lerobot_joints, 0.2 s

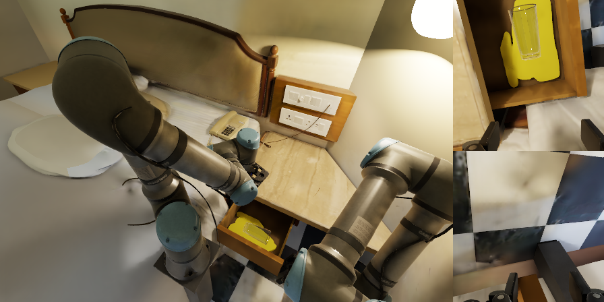R joints 74 -19 142 -181 -65 62, 197 -53 0, -37 52 -77, -93 -18 33, 54. L joints 54 -98 150 -140 -85 64, 315 211 297, 2 7 -100, -98 18 -1, 81. Camera -206 -9 1044, 65 35 -68, 47 -88 0
{"right_j1.pos": 73.8, "right_j2.pos": -18.6, "right_j3.pos": 142.4, "right_j4.pos": -180.7, "right_j5.pos": -65.0, "right_j6.pos": 61.8, "right_grip.pos": 61, "left_j1.pos": 53.7, "left_j2.pos": -98.2, "left_j3.pos": 149.7, "left_j4.pos": -140.2, "left_j5.pos": -84.6, "left_j6.pos": 63.9, "left_grip.pos": 93}

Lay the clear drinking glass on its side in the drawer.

{"right_j1.pos": 73.8, "right_j2.pos": -18.6, "right_j3.pos": 142.4, "right_j4.pos": -180.7, "right_j5.pos": -65.0, "right_j6.pos": 61.8, "right_grip.pos": 61, "left_j1.pos": 55.2, "left_j2.pos": -106.8, "left_j3.pos": 150.1, "left_j4.pos": -131.6, "left_j5.pos": -83.7, "left_j6.pos": 66.6, "left_grip.pos": 92}
